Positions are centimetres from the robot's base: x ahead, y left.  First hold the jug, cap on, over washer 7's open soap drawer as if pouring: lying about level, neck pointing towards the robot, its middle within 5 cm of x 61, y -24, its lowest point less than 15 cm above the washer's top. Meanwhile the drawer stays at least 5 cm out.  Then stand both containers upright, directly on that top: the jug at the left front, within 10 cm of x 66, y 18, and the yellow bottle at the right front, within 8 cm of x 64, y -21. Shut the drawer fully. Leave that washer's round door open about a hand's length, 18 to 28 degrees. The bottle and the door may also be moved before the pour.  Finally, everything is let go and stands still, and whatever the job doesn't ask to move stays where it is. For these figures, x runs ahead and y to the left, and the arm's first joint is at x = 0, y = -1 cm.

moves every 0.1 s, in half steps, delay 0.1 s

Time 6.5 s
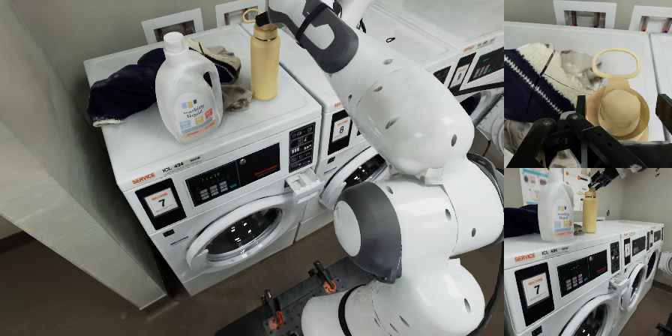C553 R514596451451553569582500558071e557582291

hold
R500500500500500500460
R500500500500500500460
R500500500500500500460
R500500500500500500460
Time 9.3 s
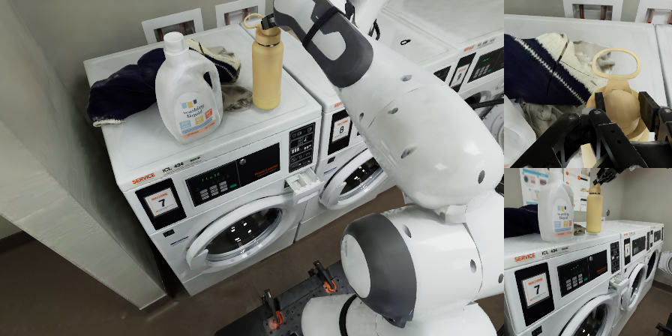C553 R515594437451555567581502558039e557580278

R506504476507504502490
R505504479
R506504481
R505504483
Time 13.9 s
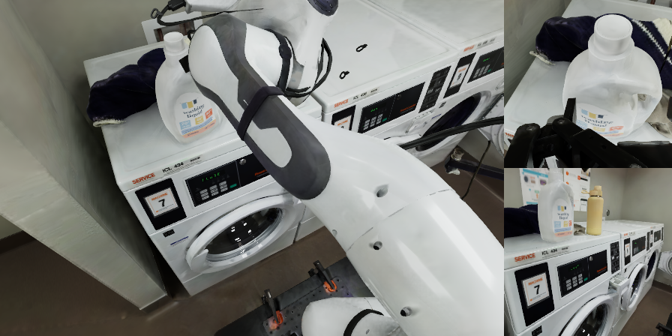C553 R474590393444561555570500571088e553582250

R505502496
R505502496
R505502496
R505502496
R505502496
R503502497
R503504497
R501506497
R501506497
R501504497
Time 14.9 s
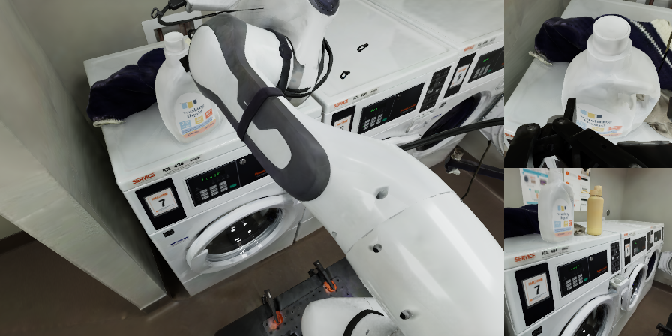C553 R475590393444561556570500571088e552582249

R501502497
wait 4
R490502508
R481504518501500502500
R465510532502500506500
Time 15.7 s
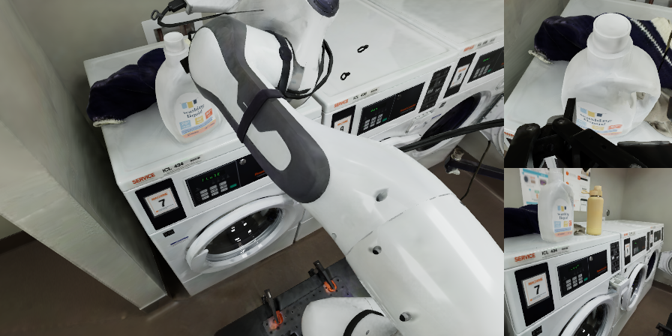C553 R475591392444561556570499571088e552582249

R452512550505500507500
R434516569508500510500
R422516582509500514500
R421514585510498515500
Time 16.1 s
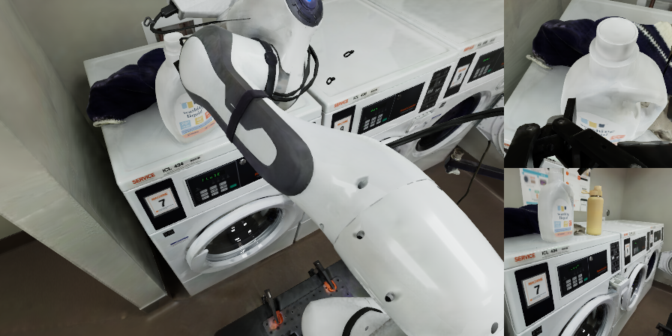C553 R469594397444559558571499571088e551582253

R422510582510498515500
R435504571509498514500
R443500560509496512500
R458494543507496508500
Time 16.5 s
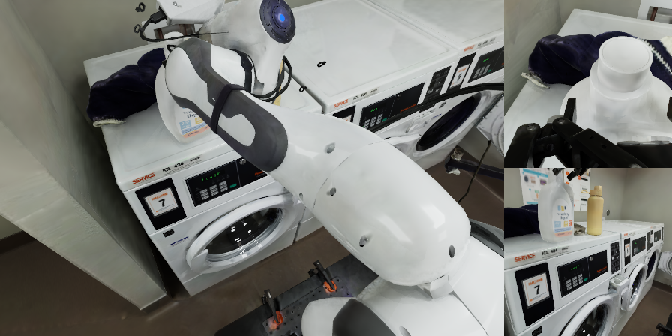C553 R461598406441554560571500570088e550580263

R469490533507496506500
R477486524506496504500
R481484518506496504500
R482486515505496502500
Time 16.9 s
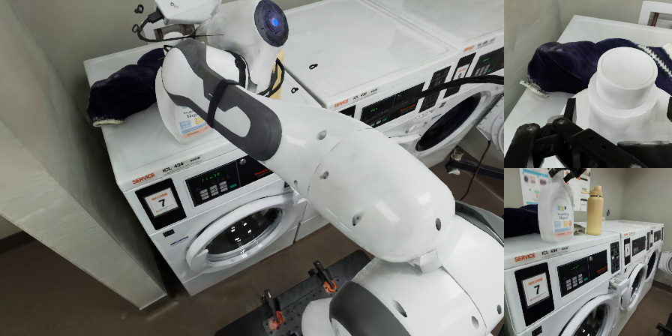C553 R458598409440552561571501570088e550580268

R483488513
R483490513
R485492512
R488496509
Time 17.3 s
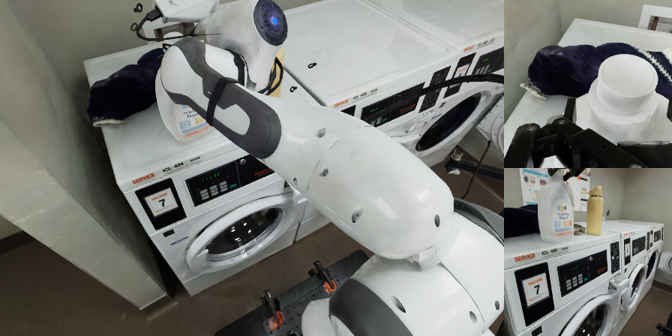C553 R457597410439551561571500571088e550580269

R491498505
R496498500
hold
R500498496
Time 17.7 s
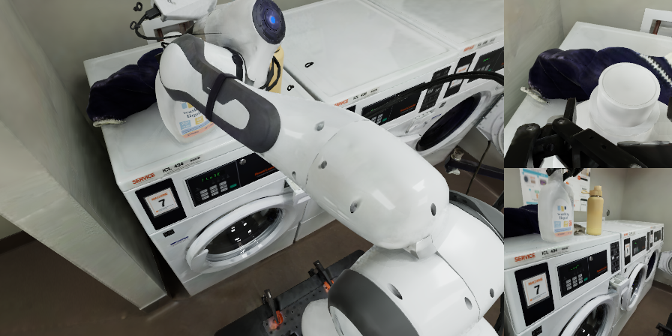C553 R456597411438550561570500571088e549580271

R503500497
R506500498
R506502498
R506502498
R506502498
R506502498
R503502497
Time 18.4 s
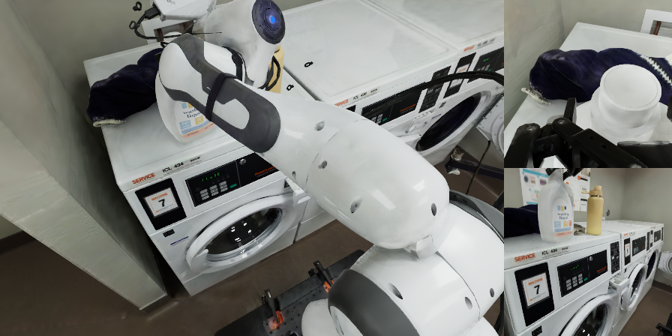C553 R455597411438550561570500572088e550580271

R503502497
R503502497
R503502497
R503502497
R503504497
R503504497
R501504497
hold
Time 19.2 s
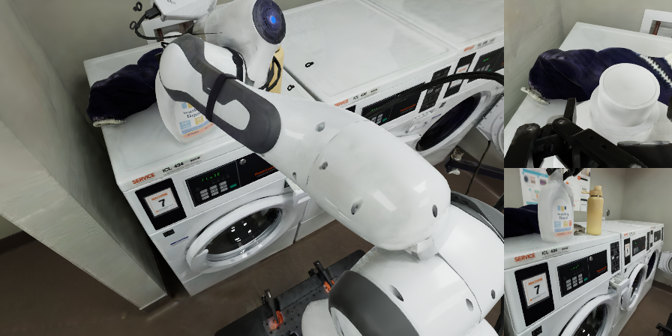C553 R456597411438550561570500571088e550580270

hold
hold
hold
R500500500498500501460
R500500500498500501460
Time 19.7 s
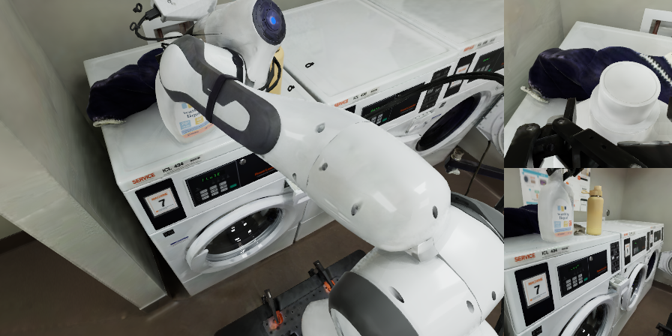C553 R456597411438550561570499571087e550580270

R500500500498500501460
R500500500498500501460
R500500500498500501460
R498500501498500501460
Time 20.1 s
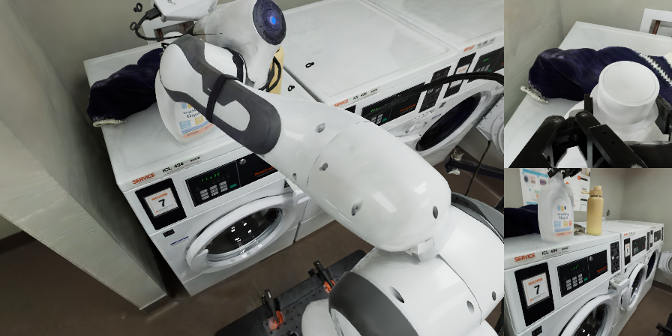C553 R456597411438550561570499571057e550580270

R498500501498500501460
R498500501498500501460
R498500501498500501460
hold
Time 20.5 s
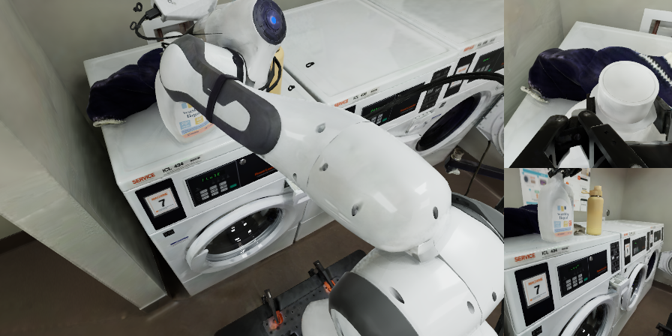C553 R456597411439550561570500571054e550580270

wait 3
R498492501
R498484501
R500466496
R504448492
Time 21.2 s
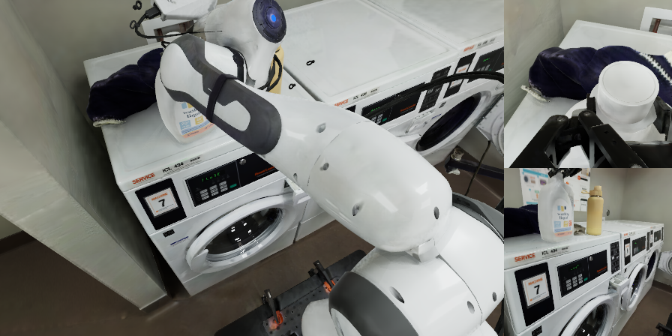C553 R456597410439551560570500571054e550580270

R521440471
R540434453505502502490
R567434428510502503490
R587438406510500505490
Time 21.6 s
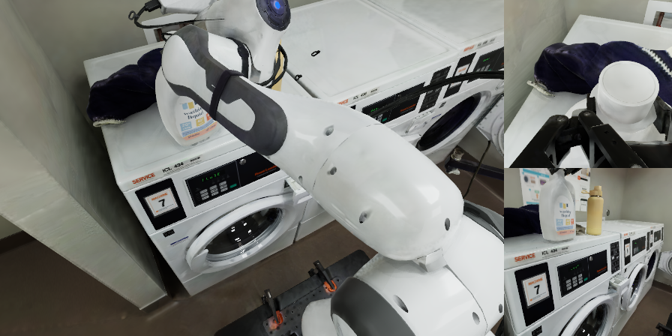C553 R459593406439554558570502571054e551580264

R610452389512492504490
R628460378511486502490
R647468384512478504490
R653474390512474504490
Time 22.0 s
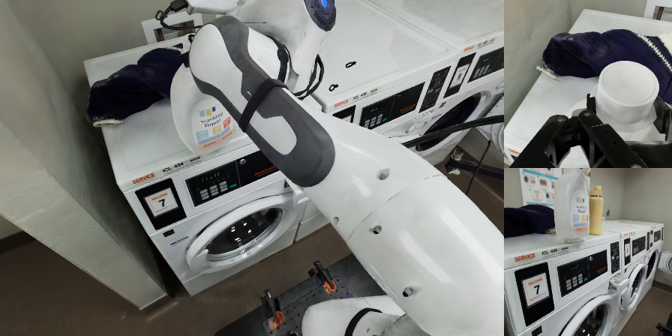C553 R476589391436555554566503575054e557583249

R658478407513470506490
R656480421513466506490
R656480442515462507490
R654480460516460509490
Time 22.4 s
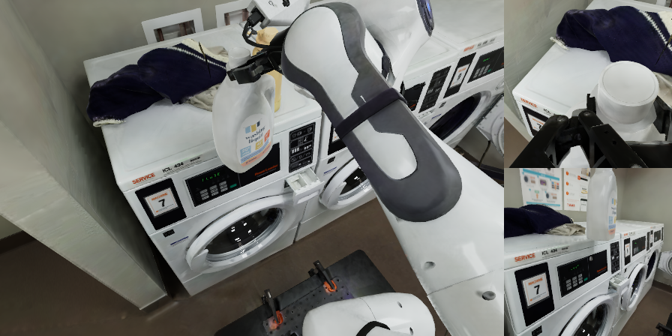C553 R502590379429555543554504584054e566586237

R651480487532456501490
R650482506548454493490
R642484531571452484490
R635482548584450479490
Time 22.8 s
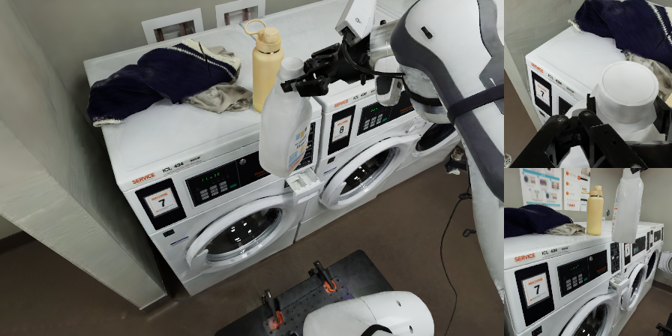C553 R524592375422552535537495593054e573588236

R620486564597452481490
R606490574606452482490
R585498579612456486490
R569498581616458491490
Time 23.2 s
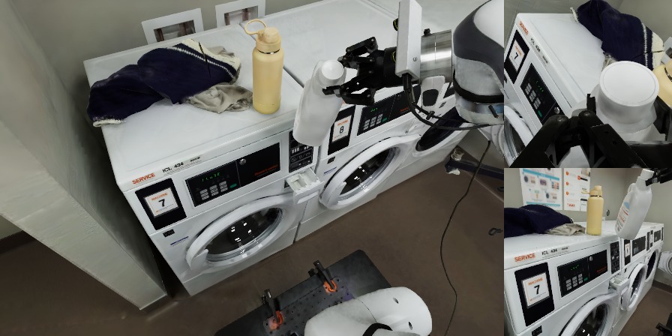C553 R546597382417543535509449585054e582588242

R545498581616462497490
R529502583617468504490
R510506579610474508490
R500510575602480511490
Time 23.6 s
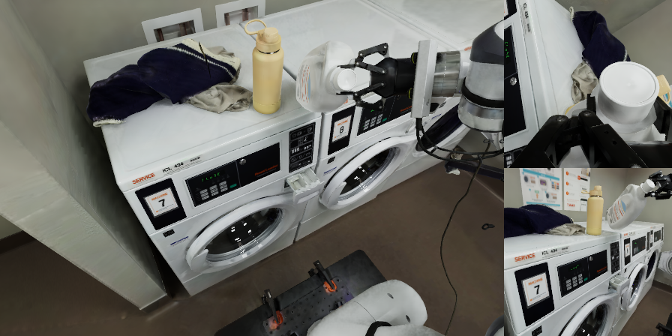C553 R553602389410528534496417556054e589588249

R489512568590488512490
R481510565579494511490
R479502559566502510490
R480498554557506509490
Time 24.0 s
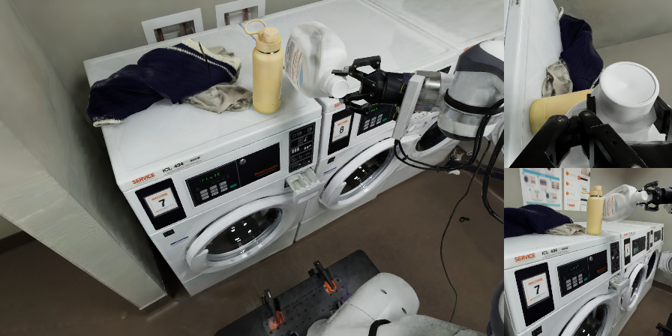C553 R550611397406510531497402520054e595588258

R487486545545508507490
R493478539536508506490e503498520
R501470532530508506490e500498511
R505466526525508505490
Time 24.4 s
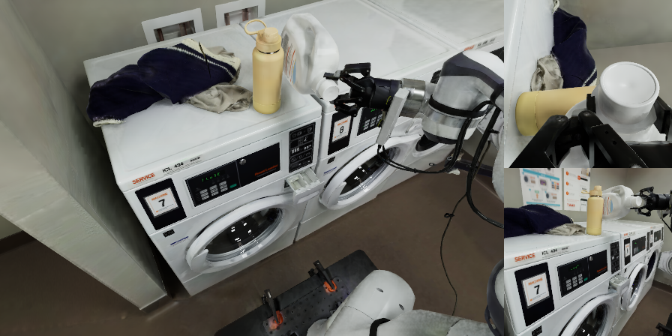C553 R548614401405505532498400510054e596588262

R506464523523508504490
R505462519520508503490
R505462519520508503490
R505462519520508503490
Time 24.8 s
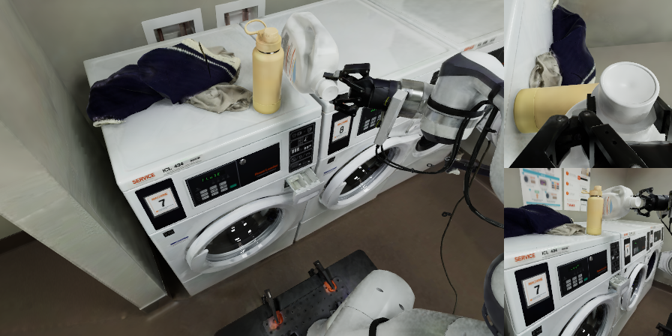C553 R548614401406504533499400508054e596588263

R504466518518506502490
R502474512513504501490
R500482506509502501490
R499490503
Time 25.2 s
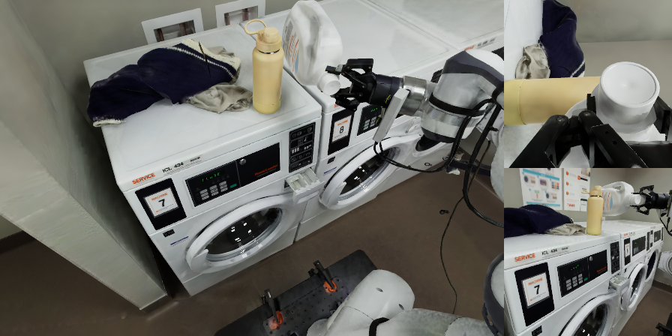C553 R549610403406500535500400502054e596588263

hold
hold
hold
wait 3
R499504498
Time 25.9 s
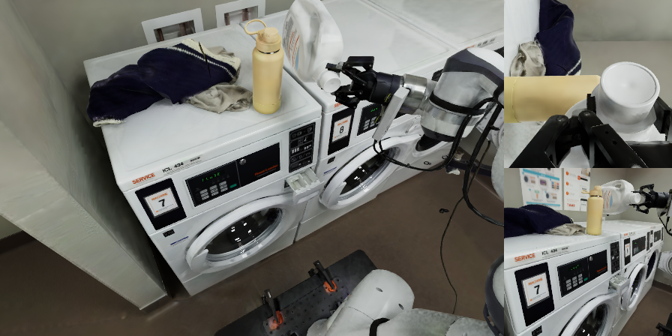C553 R548609404407499536501400500054e596588263

R499504498
R499504498
R499504498
R502500493493502498490
R503496486489502498490
R507486474479508495490
R514480463470512494490
R515470449459518492490
R514464441450522493490
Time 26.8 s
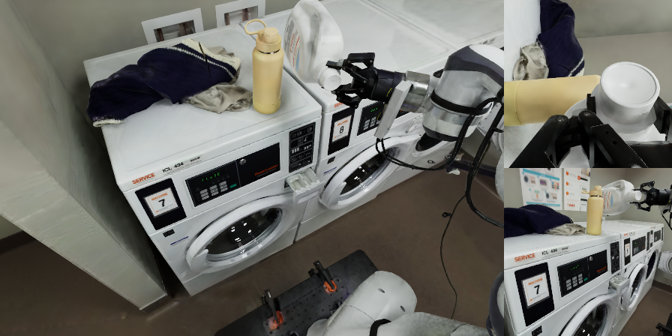C553 R548606402408504539500400510054e595588258

R504460430437530496490
R493458424427534497490
R471464417417540501490
R474484437436532500490
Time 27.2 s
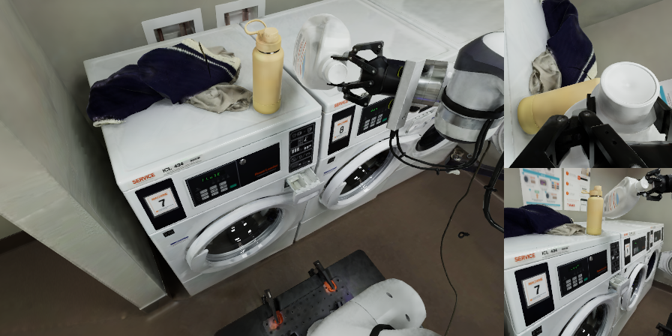C553 R547596391415520548503410543054e588590242

R465490440431536504490
R480508465448530502490
R456508463433538508490
R433504459424544513490
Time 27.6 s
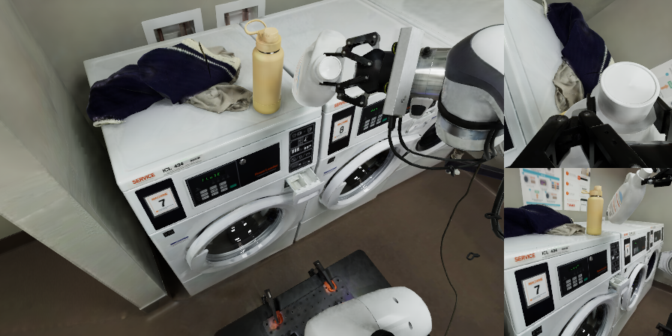C553 R540590383419530551512423563054e581592232

R444508470436538511490
R419508472433540514490
R403508480429544520490
R376512493424548524490
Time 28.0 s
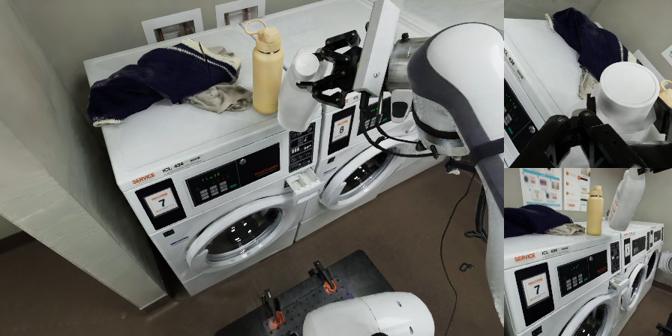C553 R524586374425541552530451582054e571594225

R355512507426548525490
R347508529435546526490
R347504548444542527490
R348502573455538527490
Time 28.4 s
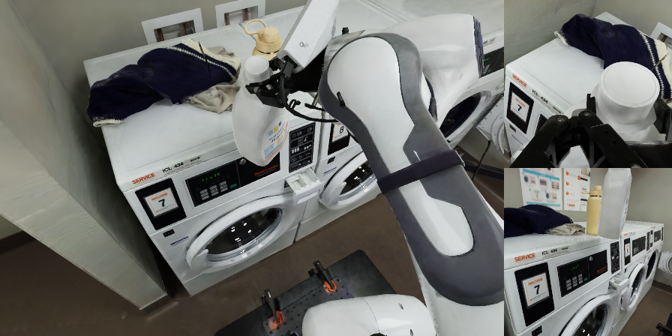C553 R501586369429548552547477585054e563594224

R349502592462534525490
R351502609472526517490
R349502622479518512490
R355502633485512510490
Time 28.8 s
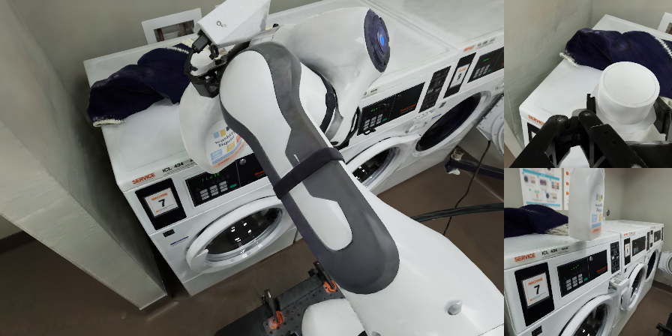C553 R475586373432549554558492581054e555590231

R360504641486510509490
R379506645488510507490
R393508644488510507490
R416512636488508507490
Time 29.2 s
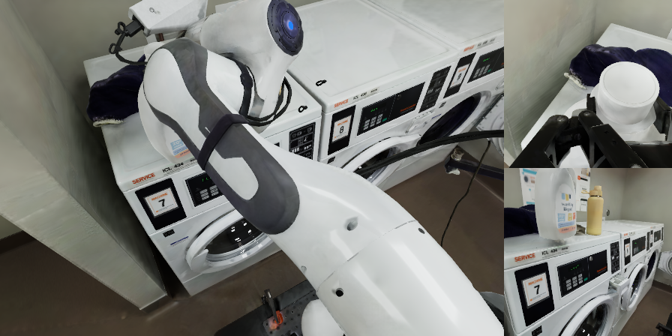C553 R451587384432550554560494580054e549584247

R430514628490508508490
R458520612490508508490
R476526596490508508490
R497530578490508508490
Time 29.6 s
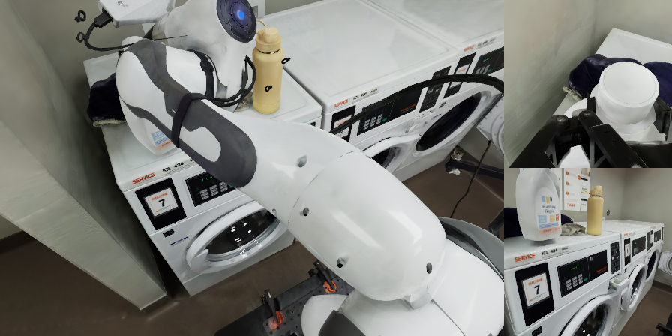C553 R438590394432550554560495580054e545581263

R511530564492508507490
R519526557492508507490
R523524551493508505490
R524524547495508504490
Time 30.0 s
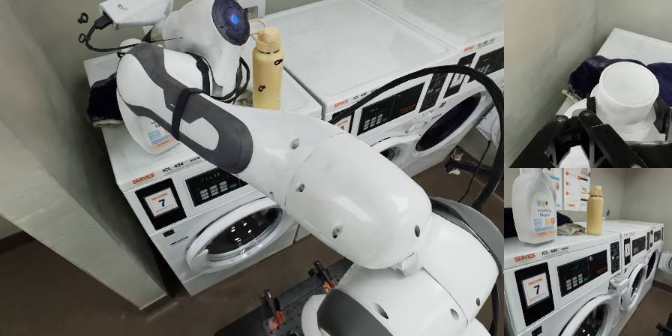C553 R436593397432550553560497580054e546581269

R523524545495508504490
R523522545495508504490
R522522543495508504490
R524520542495506504490
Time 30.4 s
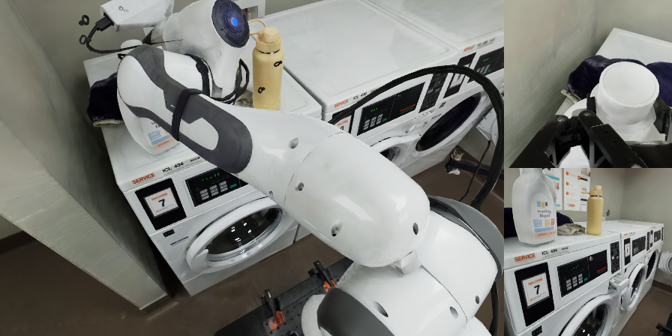C553 R436594397432550553560497580054e546581269

R525520544493506505490
R525518544493506505490
R524516540495506504490
R517510530494506502490
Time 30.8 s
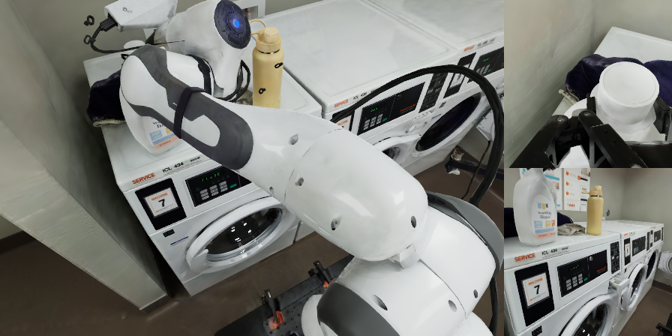C553 R437596400432550554561498579054e546581270

R509502514
R503504501
R499504496
R498504494
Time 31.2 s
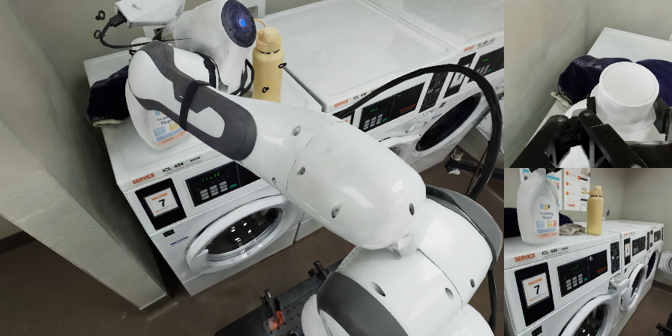C553 R439596403432549555563500578054e546581272

R498504494
R498504494
R498504494
R499504496
R499504496
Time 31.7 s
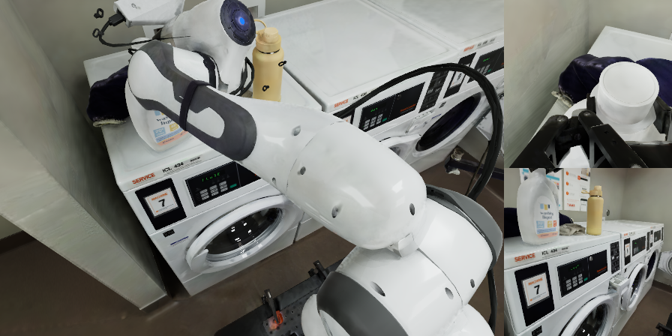C553 R439596403433550555563500578054e546581272

R499504498
R499504498
R499504498
R499504498
R499504498
R499504498
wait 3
R503502497500500500535
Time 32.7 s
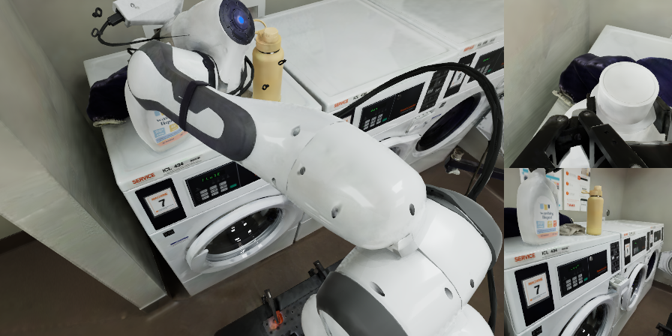C553 R439596403433550554563500578054e546581272

R507500495500500500535
R520492484500500500535
R533480475503500501528
R556468456504500500519
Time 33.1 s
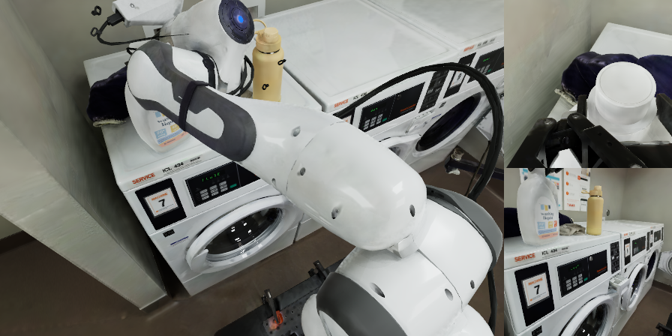C553 R439596402433551553563502578074e546581271

R574464434506498498510
R593478406507498497500
R608490383509498497500
R616532365509496495500
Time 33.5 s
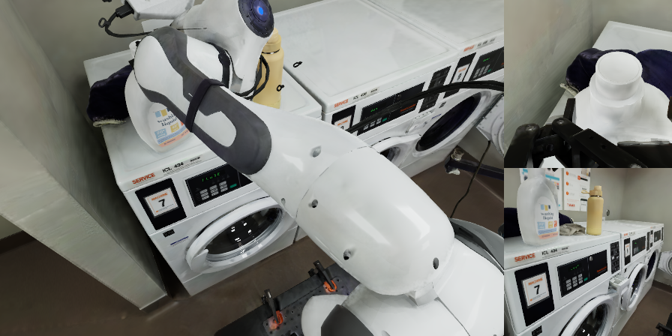C553 R447591394432552552563504578088e547581260

R622570352505496492500
R617616361503494490500
R610646372503494490500
R597670394503492490500
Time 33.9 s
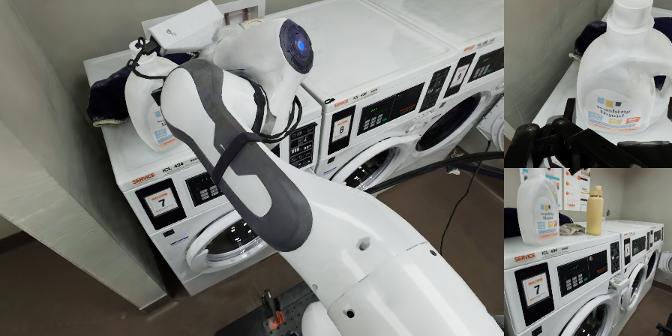C553 R460600376433555550562503579088e552586239

R586684409503492490500
R575690427503490490500
R566690443505492492500
R557690459505490492500
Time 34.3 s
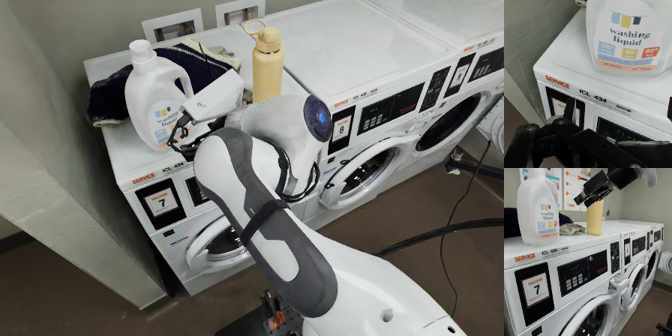C553 R470627362435561545559503581088e558592226

R550692469505490492500
R542694480504490492500
R533696492503490490500
R527700503502490489500
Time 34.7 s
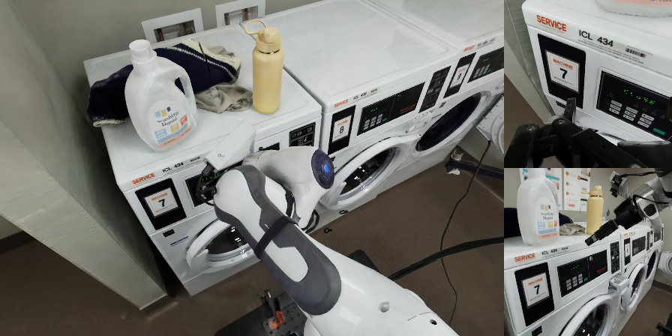C553 R477656357435564542557503582088e563592227

R519706512501488487500
R515712522501488485500
R514716531497490482500e418442716
R507718542497490482500e410460745
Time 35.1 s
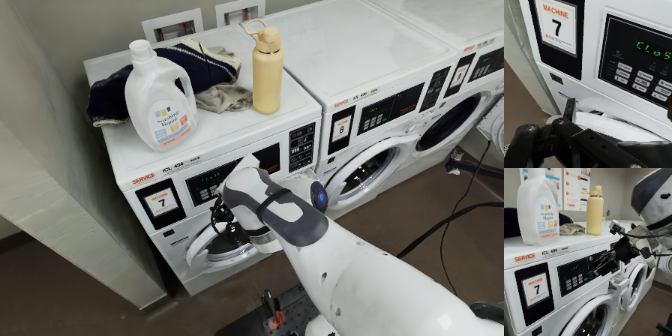C553 R479684356435566538553504585088e560584244

R501716553497490480500
R495706555500492483500
R490698553499494485500
R493680543500494487500
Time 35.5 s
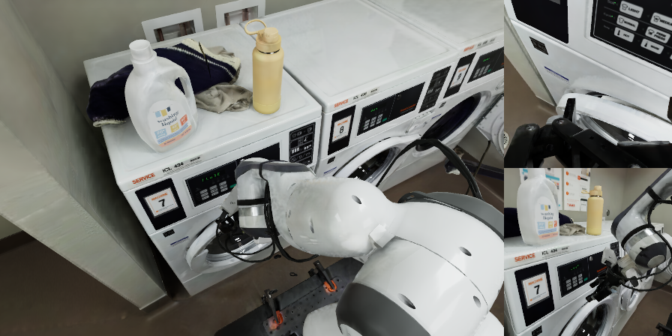C553 R480711361437569535551503586088e550581274

R494662534500494487500
R498634522500494489500
R501608515502496489500
R506582504502496489500
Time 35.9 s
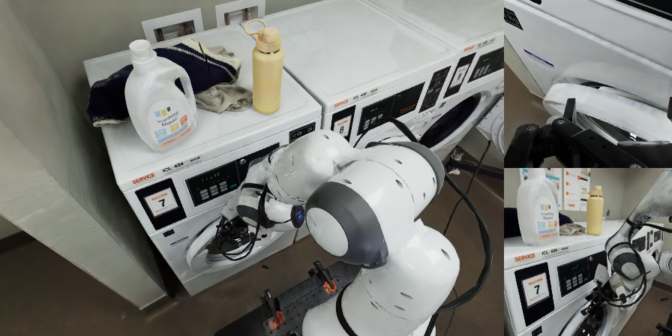C553 R478732367437570534551504586088e547588303

R507564497502494489500
R507546491503494490500
R507538489505494490500
R508530486505494490500
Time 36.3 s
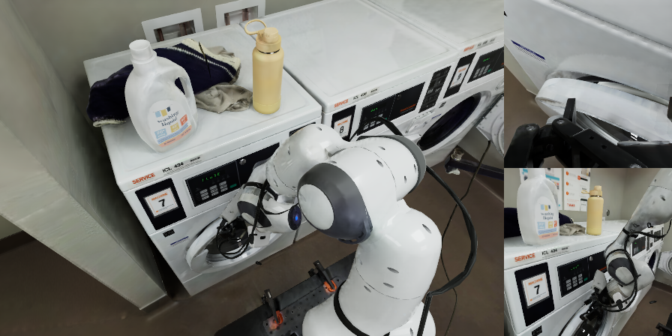C553 R477738368437570534552504586088e546591310

R509526484504494488500
R511522483502492489500
R511520483502492489500
R513522484502494489500
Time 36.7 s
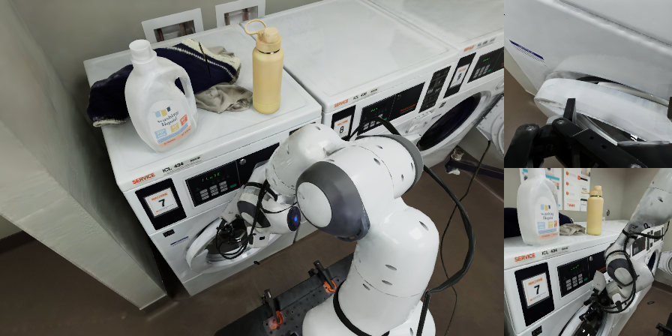C553 R477738369437570535552504586088e546592312

R513522482502494489500
R513520482503494490500
R510516486501496491500
R509508490500498494500
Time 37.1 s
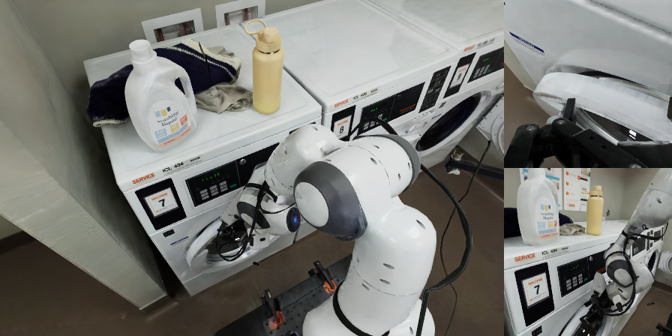C553 R478740367439571534550501587088e545593312

R507502495
hold
R501496502
R501496502
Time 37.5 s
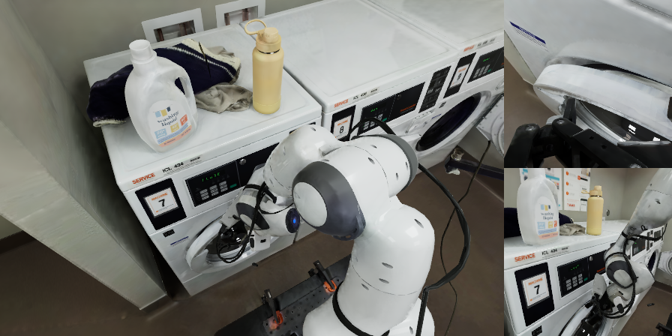C553 R478741366440573533549500587088e544593312

R501496502
R501496502
R501496502
R501496502
R501496502
R501496502
R501496502
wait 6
R501504497
R501506497
R499510498
R499512498
R499516498
